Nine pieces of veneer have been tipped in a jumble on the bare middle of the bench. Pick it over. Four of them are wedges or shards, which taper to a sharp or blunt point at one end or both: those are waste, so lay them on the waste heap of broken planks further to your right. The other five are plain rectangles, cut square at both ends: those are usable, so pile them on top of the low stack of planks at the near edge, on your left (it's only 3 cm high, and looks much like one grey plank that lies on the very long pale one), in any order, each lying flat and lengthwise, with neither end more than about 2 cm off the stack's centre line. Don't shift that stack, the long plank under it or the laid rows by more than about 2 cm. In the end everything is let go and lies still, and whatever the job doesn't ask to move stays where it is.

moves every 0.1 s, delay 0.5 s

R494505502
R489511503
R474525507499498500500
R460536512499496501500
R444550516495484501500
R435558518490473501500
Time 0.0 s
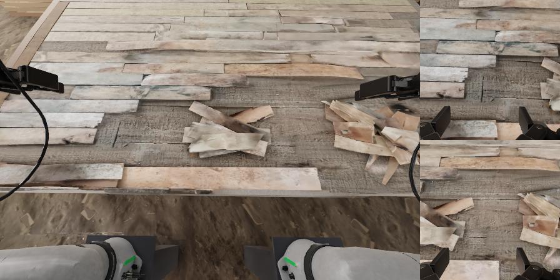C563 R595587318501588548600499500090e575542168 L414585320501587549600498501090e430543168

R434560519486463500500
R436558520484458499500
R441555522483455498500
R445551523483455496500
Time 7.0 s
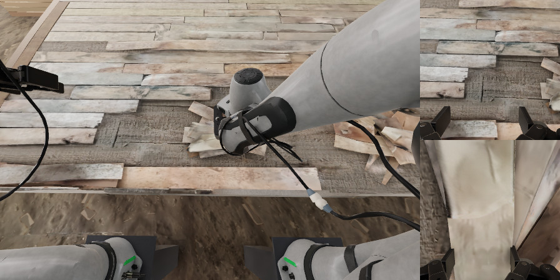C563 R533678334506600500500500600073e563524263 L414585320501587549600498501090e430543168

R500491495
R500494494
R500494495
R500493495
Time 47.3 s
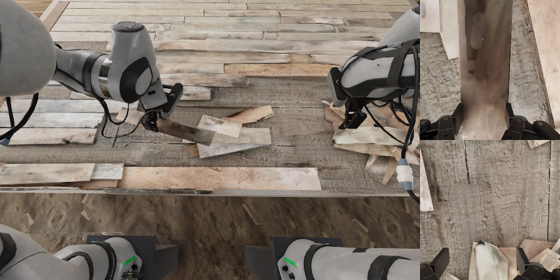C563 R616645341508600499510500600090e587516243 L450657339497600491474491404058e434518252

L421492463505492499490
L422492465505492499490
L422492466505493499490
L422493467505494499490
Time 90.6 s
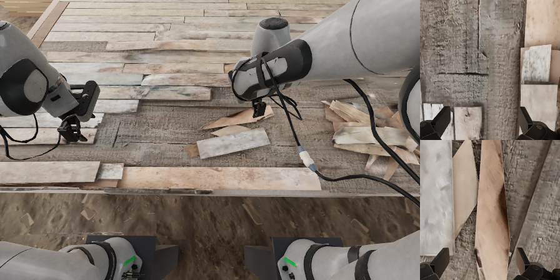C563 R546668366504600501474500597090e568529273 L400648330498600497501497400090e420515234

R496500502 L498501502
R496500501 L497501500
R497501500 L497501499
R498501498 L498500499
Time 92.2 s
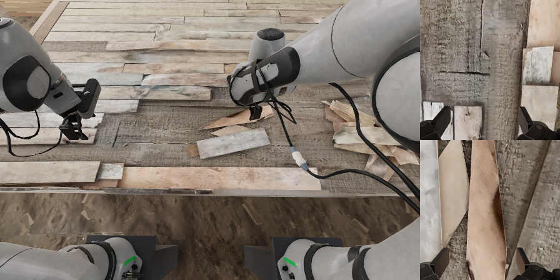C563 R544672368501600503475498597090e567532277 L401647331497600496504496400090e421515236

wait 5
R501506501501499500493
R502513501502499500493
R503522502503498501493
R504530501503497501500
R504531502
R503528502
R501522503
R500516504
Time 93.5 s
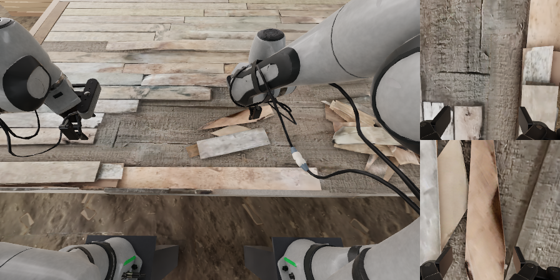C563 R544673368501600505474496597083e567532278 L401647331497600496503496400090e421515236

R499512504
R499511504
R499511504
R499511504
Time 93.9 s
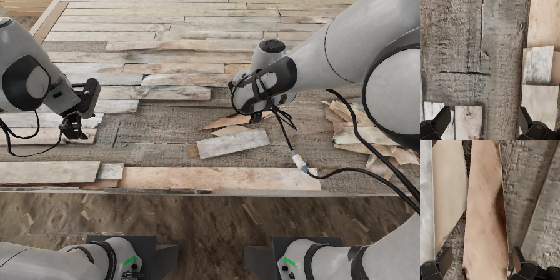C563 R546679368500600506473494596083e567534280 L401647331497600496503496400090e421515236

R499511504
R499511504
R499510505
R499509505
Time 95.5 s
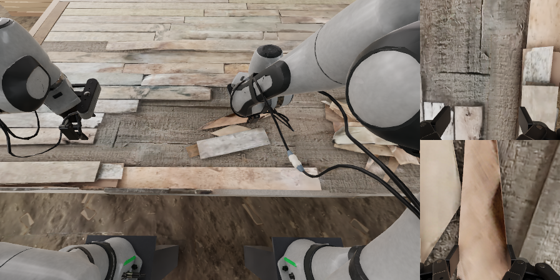C563 R545683370499600507472493596065e567537283 L401647331497600496503496400090e421515235

R502500495
R502500495
R502500495
R502494495
R502487495
R502476496
R501464498
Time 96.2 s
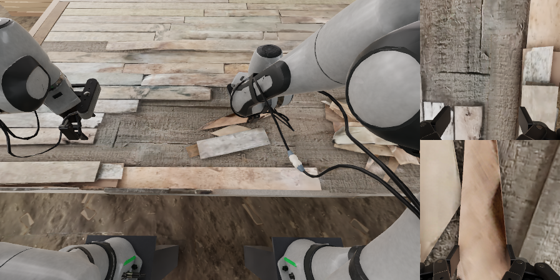C563 R545683370500600507472493596065e567537283 L401647331497600496503496400090e421515235

R500462500
R500464501
R499474500
R499483500
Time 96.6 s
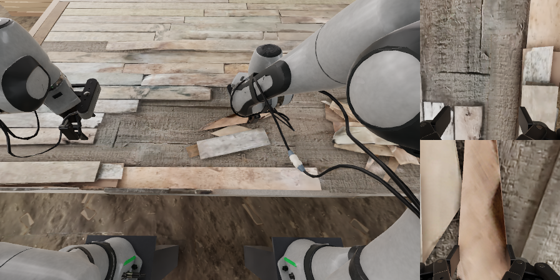C563 R545682369500600505471495596065e567536282 L401647331497600496503496400090e421515235

R499490500
R499492501
R499492502
R498491503
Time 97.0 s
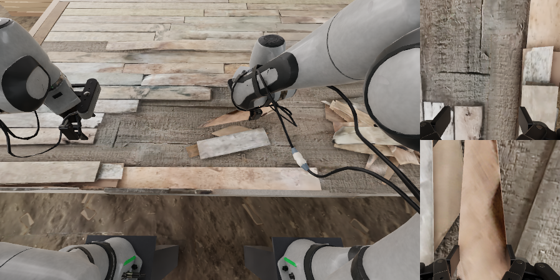C563 R545674369501600505472496596065e568533279 L401647331497600496503496400090e421515235

R498491503
R499493502
R499496501
hold
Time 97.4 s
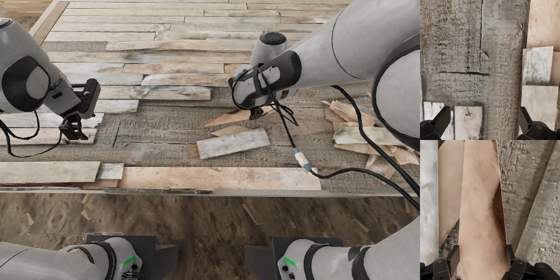C563 R546674368501600505471496596065e568532277 L401647331497600496503496400090e421515235

hold
R500502500
R500502501
R500501502
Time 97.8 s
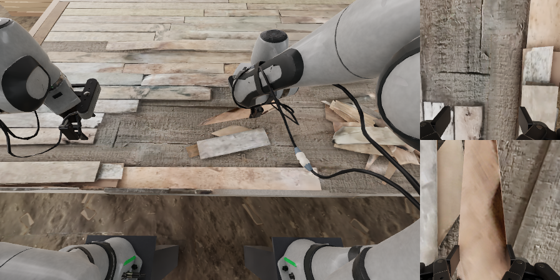C563 R545671369500600506472494596065e568531277 L401647331497600496503496400090e421515235

R500501502
R500501502
hold
hold
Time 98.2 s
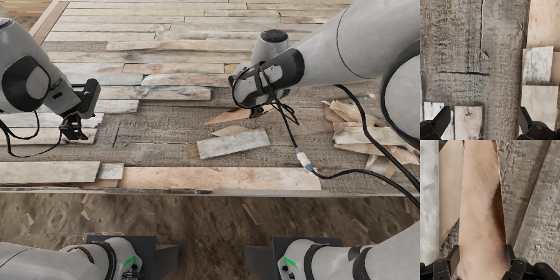C563 R545672368500600506472495596065e568531276 L401647331497600496503496400090e421515235

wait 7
R499493501
R499485501
R508465500
R517447499
R544444495499502500490
R567449490498502499490
R586466485498502499490
R595482481498503499490
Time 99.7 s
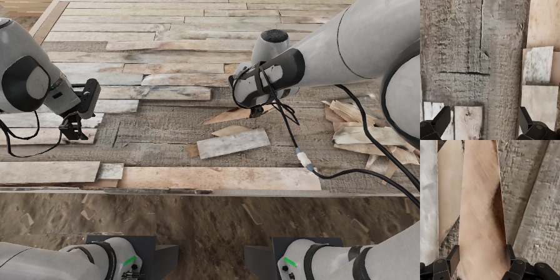C563 R545670369500600507472493596065e570530275 L401647331497600496503496400090e421515235

R595492480497503499490
R592496480497504499490
R588495483497504500490
R587494485498504500490
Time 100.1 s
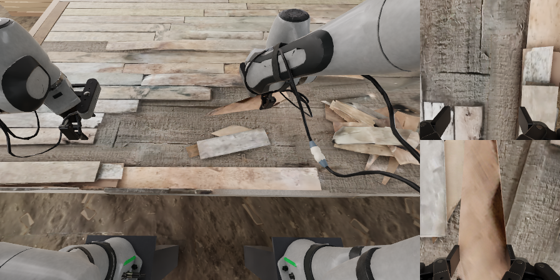C563 R561657370501600508476493597065e575525269 L401647331497600496503496400090e421515235

R587493486498504500490
R587493487498505500490
R587493489498505500490
R587494492498505501490
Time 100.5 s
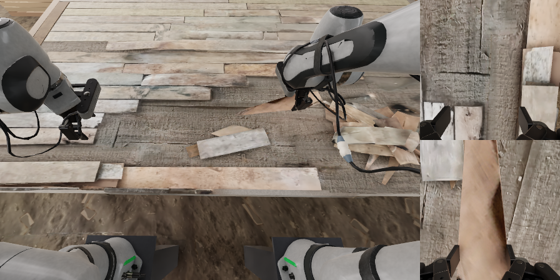C563 R591656366504600505482495598065e582523265 L401647331497600496503496400090e421515235

R588496494497504501490
R589499497497504501490
R589502499497504502490
R589503501497504502490
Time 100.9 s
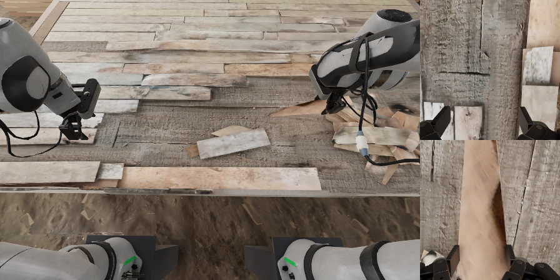C563 R620656362507600504489496599065e588523265 L401647331497600496503496400090e421515235

R588505502498503502490
R588507503498502503490
R575518505499500503490
R564529506499499503490
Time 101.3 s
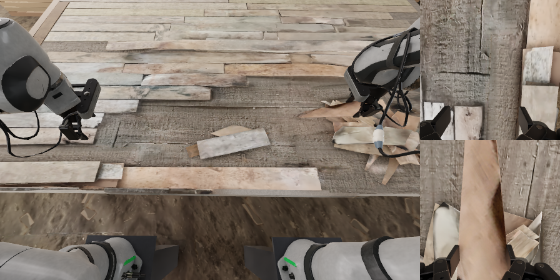C563 R648654357509600503494498600065e595525266 L401647331497600496503496400090e421515235

R540538509499498503490
R521543512500498503490
R507537515501498503490
R500528516502498503490
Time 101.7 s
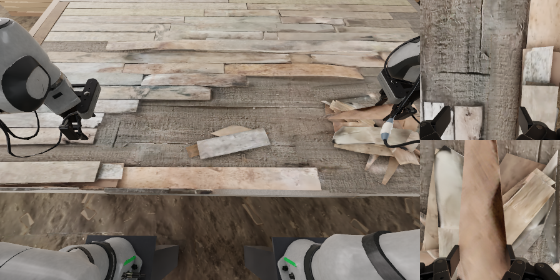C563 R675655354510600501499499600065e603531272 L401647331497600496503496400090e421515235

R499516514502498503490
R500507512502498502490
R501503511502498502490
R500502510502498502490
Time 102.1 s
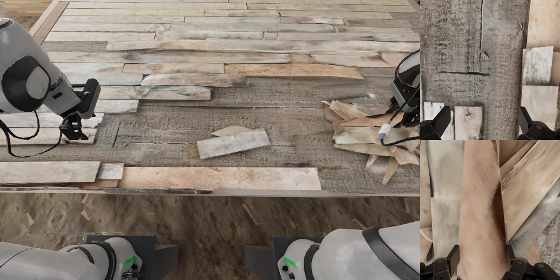C563 R686667353509600498499502600065e610538278 L401647331497600496503496400090e421515235

R500502510502498502490
R500503510502498502490
R500502510502498502490
R500502510502498502490
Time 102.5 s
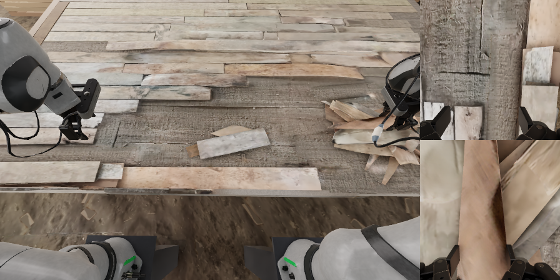C563 R686671354509600498499502600065e612542281 L401647331497600496503496400090e421515235

R500501510502498502490
R500501510502498502490
R501501508502499502525
R501501505501499502525
R500501502500499501525
R500500500499500501515
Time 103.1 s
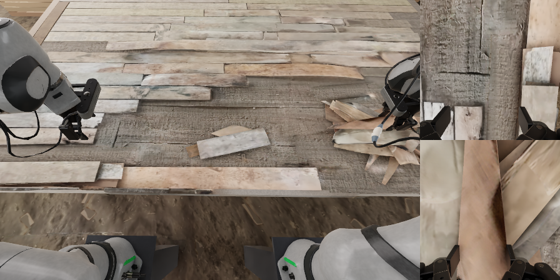C563 R686672354509600499499501600065e612542281 L401647331497600496503496400090e421515235

R499499498
R498499498
R499499498
R499499498
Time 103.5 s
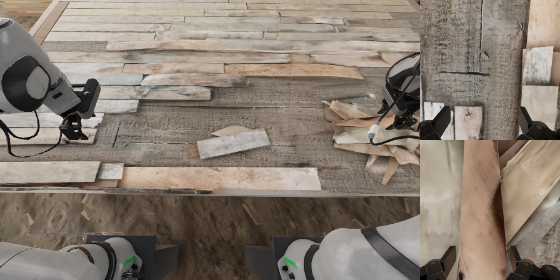C563 R686672357508600501497499600088e612543282 L401647331497600496503496400090e421515235

hold
hold
hold
hold
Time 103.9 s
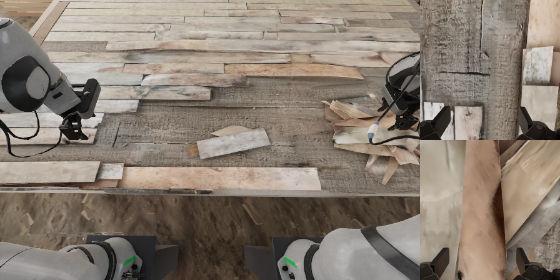C563 R686672357507600500497500600090e613543282 L401647331497600496503496400090e421515235

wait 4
R500491499 L508501500
R500483499 L516501500
R495463498 L537503501
R489444497 L556504502
R465436490 L577505502501498499500
R443436483 L589505502501497499500
R420453474 L594505501500496499500
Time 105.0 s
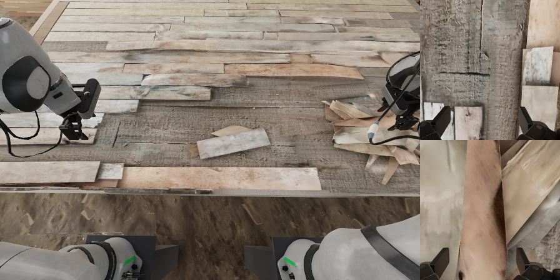C563 R686672357507600500497500600090e612542281 L402647331497600496502496400090e421515235

R405469467 L594506501500495499500
R398482462 L593507502500494499500
R399487462500499497500 L591510504499493500500
R408489465501499497500 L591513507499492500500
